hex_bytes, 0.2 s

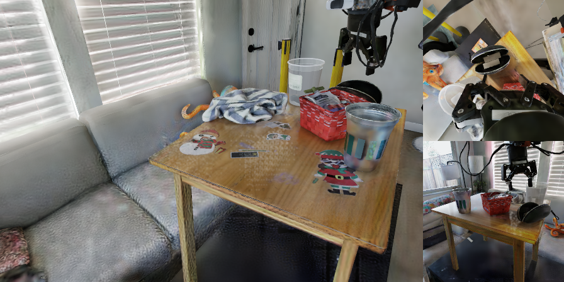R 404 201 754, 16 98 13, 23 9 -97, 88. Camera 334, -3 47 88, 100 6 0

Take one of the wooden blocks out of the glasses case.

8F477A8F37E886C64F000
